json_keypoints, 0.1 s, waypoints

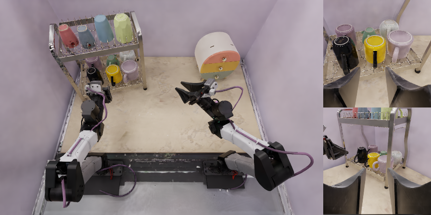R 291 -76 321, 57 73 37, 79 -61 -1, 36. L 354 300 222, 100 1 4, 1 -100 -1, 43. Camera -169 15 954, 49 -1 -87, 0 -100 1
{"right": {"points": [222.0, -163.9, 277.1, 268.4, -58.7, 321.4, 312.9, -93.2, 320.9]}, "left": {"points": [234.4, 299.0, 217.4, 354.6, 268.6, 221.9, 354.0, 331.8, 222.5]}}

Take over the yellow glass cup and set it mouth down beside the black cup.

{"right": {"points": [223.0, -164.9, 277.6, 269.2, -59.1, 320.6, 313.4, -93.0, 320.4]}, "left": {"points": [175.8, 290.1, 251.1, 294.3, 258.6, 231.7, 294.3, 322.2, 232.7]}}
